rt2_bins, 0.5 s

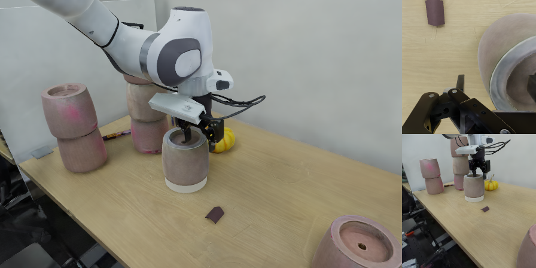R 556 -13 154, 9 0 -100, 1 100 0, 76. Camera 76 -368 556, 69 50 -52, 59 -81 0

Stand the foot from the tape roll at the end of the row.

0 129 128 127 128 128 128 202
